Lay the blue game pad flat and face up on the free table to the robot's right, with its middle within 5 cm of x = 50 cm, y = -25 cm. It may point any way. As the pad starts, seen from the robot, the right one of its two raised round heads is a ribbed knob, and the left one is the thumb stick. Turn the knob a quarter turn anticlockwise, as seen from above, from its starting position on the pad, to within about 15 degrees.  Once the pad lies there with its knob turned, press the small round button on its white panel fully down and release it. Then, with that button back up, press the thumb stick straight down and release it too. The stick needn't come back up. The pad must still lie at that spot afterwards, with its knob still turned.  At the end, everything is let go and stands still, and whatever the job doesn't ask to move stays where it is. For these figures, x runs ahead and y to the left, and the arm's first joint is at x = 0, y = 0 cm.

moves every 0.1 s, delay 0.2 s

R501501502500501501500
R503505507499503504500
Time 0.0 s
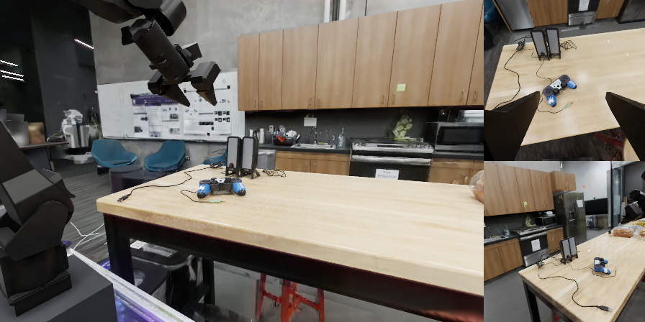C510 R473492398540565565584502446086

R506511513499507507500
R509518519498511510500
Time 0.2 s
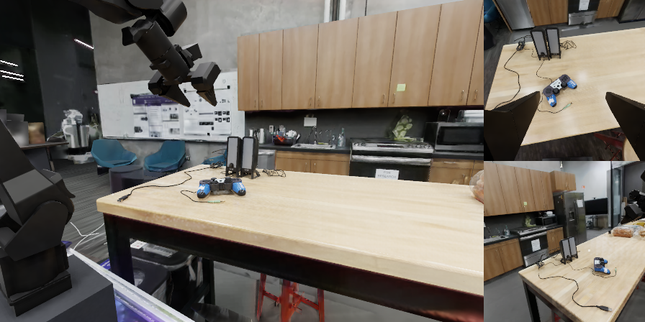C510 R473493398539566564584503446086

R511524525497514512500
R511529529496517513500
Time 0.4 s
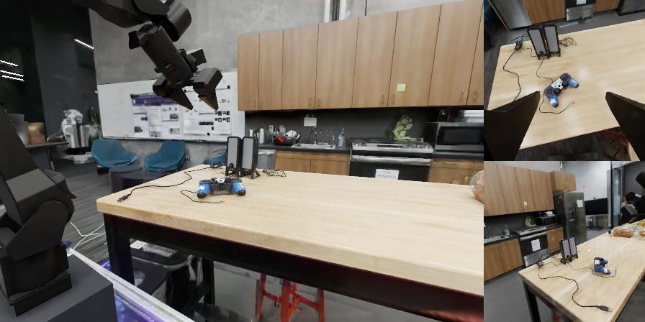C510 R474496401539569561581507441086

R510535532495519514500
R509540533495521513500
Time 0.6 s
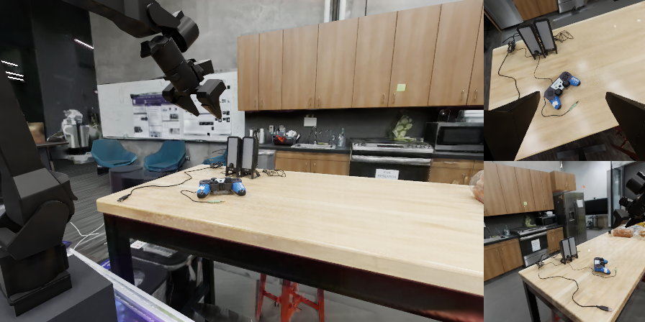C510 R476501407539574555573512433086

R507543533495522511500
R505546531495522509500
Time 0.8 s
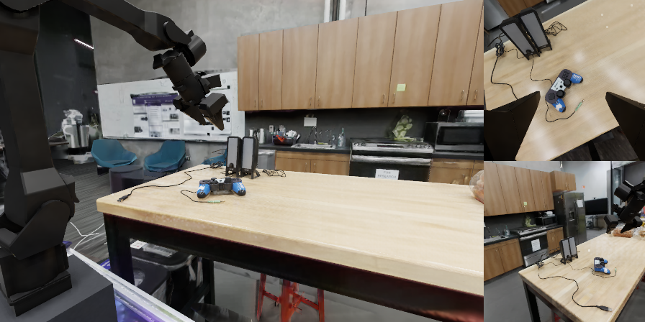C510 R479511415538581545559516421086

R503546528496521507500
R500545525496519505500
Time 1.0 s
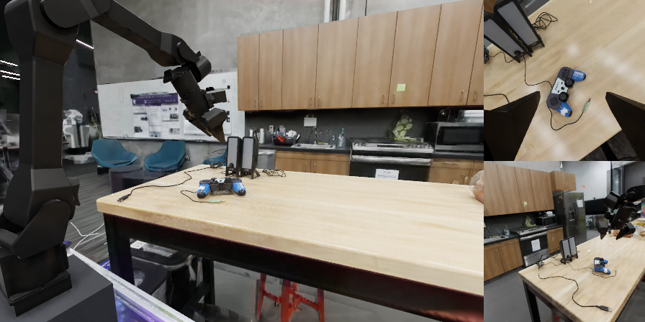C510 R479520421539585535545516412086

R499541521496517503500
R499535515497514502500
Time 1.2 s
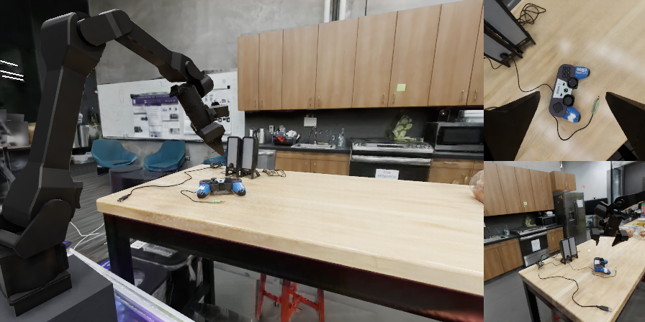C510 R480530426540587527531514406086

R499527510498510501500
R499516506499506500500
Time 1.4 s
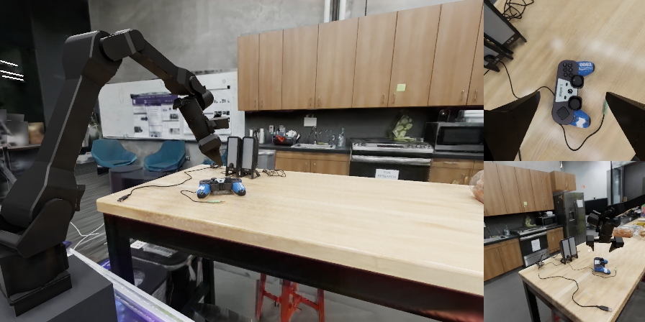C510 R479537429542589520521512403086

R500506503
hold
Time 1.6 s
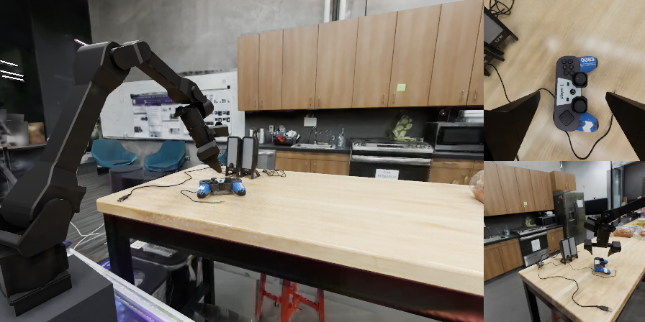C510 R479541430542589517517511402086

hold
hold
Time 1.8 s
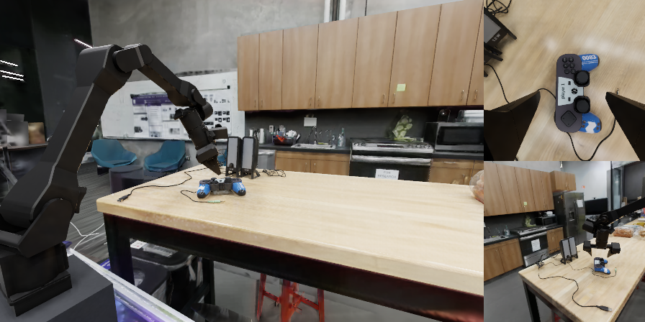C510 R479542431542589517516511402086

hold
R502504501
R503510502
R503513502
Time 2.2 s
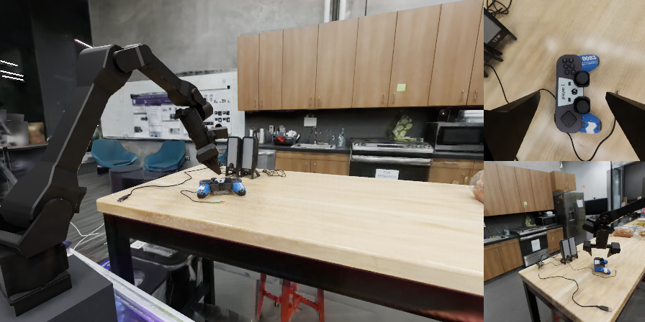C510 R479542431543589518516512402086

R502514501500500500500
R503514501
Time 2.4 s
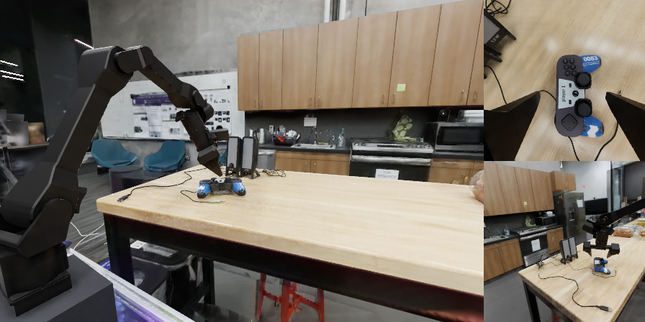C510 R480544431543589517516511402086

R503513502501500500500
R503513502
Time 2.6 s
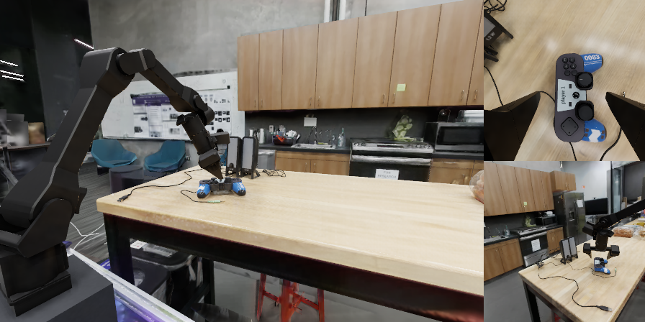C510 R480547432543589518516512402086

R503513502
R503513501
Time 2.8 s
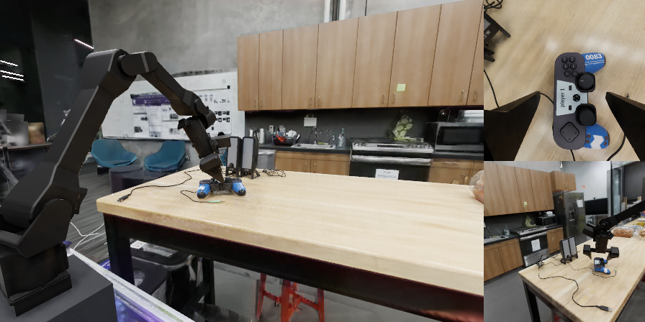C510 R481550432543588518516513402086

R503512501
R502508501
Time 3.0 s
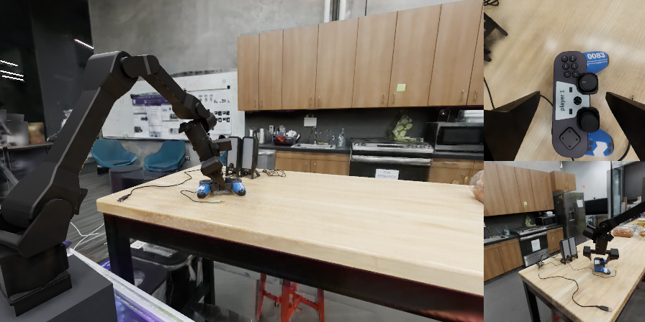C510 R482552432543588518516512402086

R501506500
R500506500
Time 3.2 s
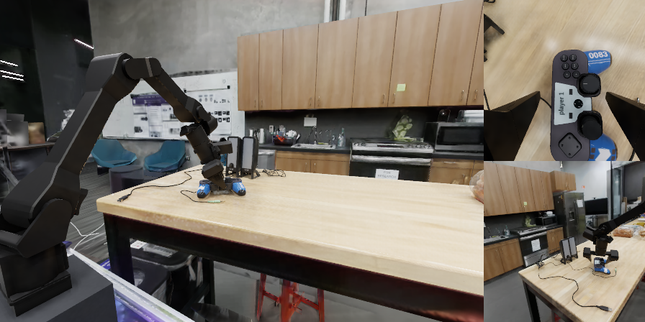C510 R482554433543588518516512402086

R500505500500500500460
R499502500500500500460
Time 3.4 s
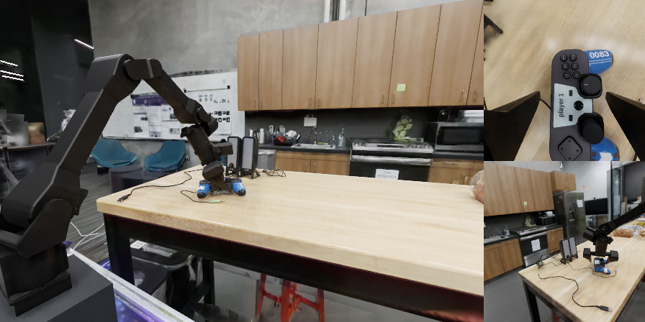C510 R482555433543588518516513402086

R500500500500500500474
R500500499500500500489
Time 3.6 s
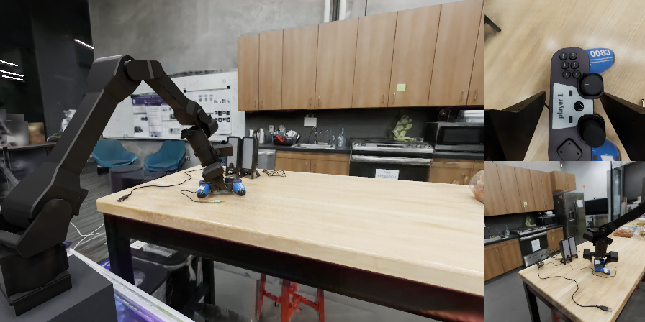C510 R482555433543588519516513402057

R499501499499500500489
R499501499499500500489
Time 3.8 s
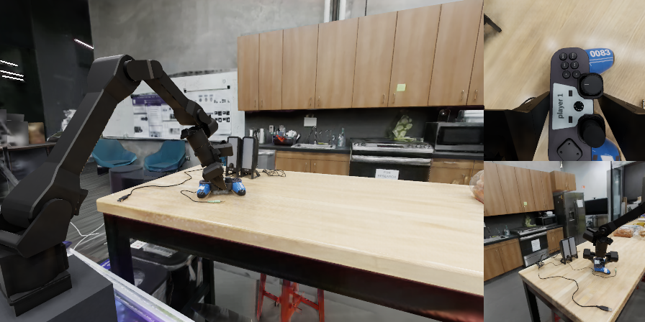C510 R482555433543588518516512402057

R500494500
R500489500
R500485500
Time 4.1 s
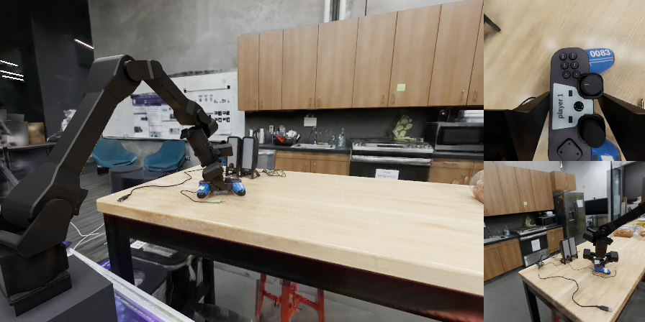C510 R482555432543589518516512402057

R500484500
R500484500
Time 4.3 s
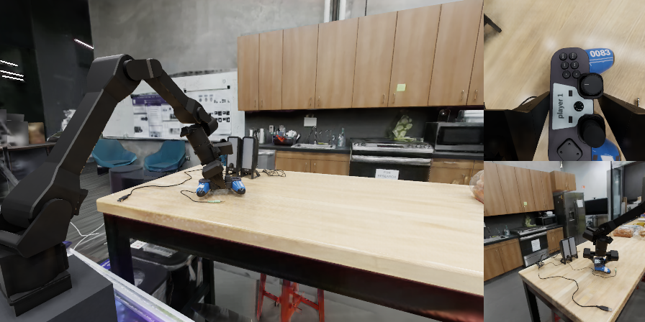C510 R482553432543589518516512402057

R500484500
R500490500
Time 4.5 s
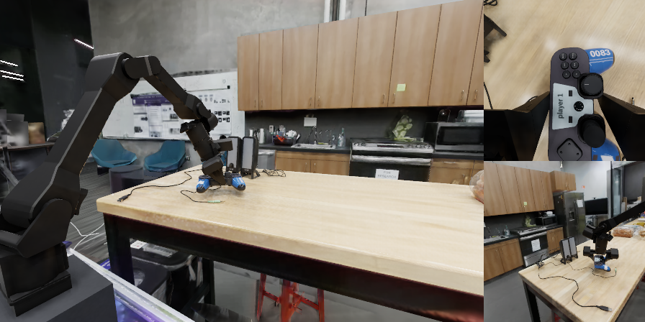C510 R482550432543589517516511402057

R500496501
hold
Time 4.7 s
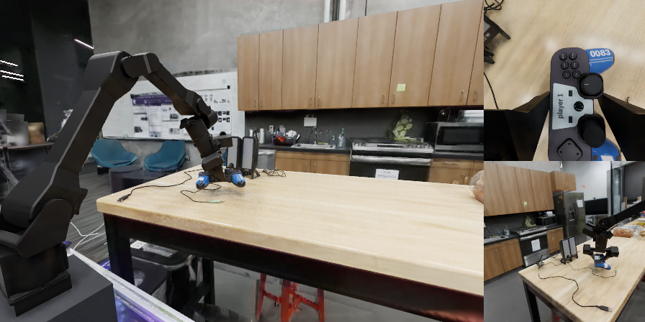C510 R482547432543589518516512402057

hold
hold
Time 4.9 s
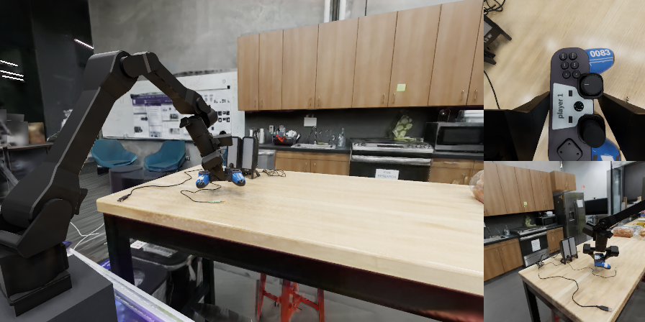C510 R482547432543589518516512402057

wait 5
R510500497500503500490
R536500489500510500490
R569502476501520500490
R595504458500527500490
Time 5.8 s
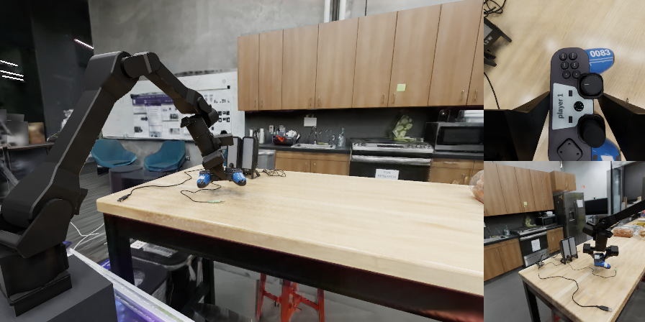C510 R487547431544589516512512401057

R605506441500531500490
R602507428500532500490
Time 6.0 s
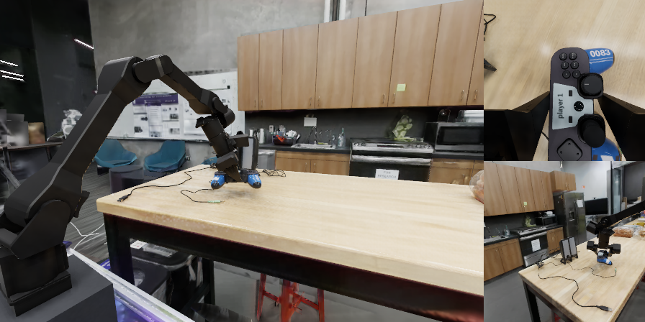C510 R506548424546589508493512401057

R588509424500529500490
R567507432500523500490
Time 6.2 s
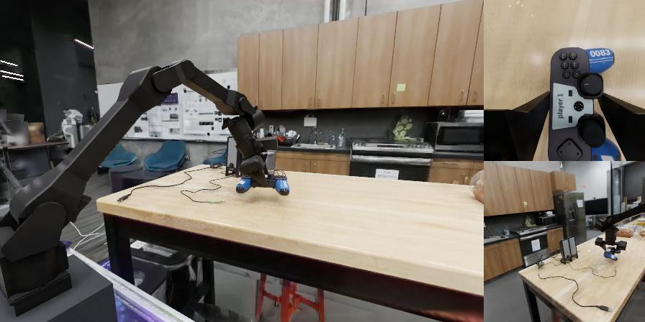C510 R522549413546589500477512403057

R540504455500515500490
R516502482501506500490
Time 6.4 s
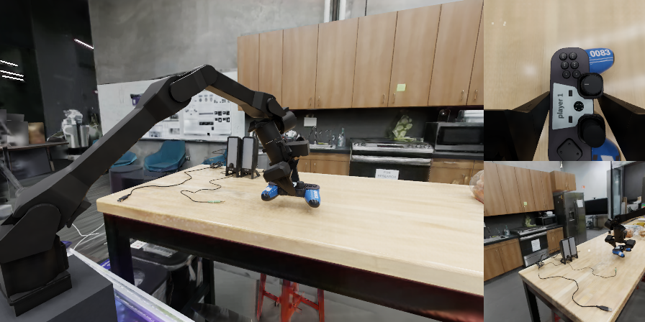C510 R542551395545589489455512412057

R502500498
hold
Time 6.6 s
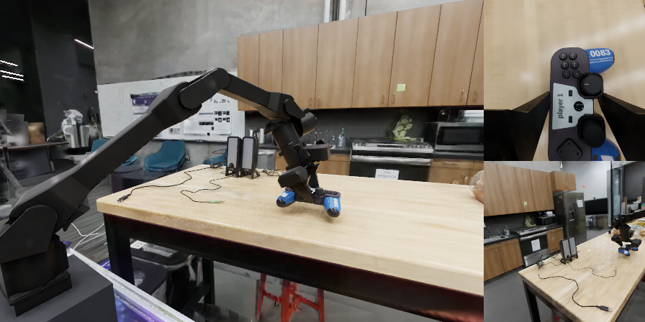C510 R545552390544589486450512414057

hold
hold
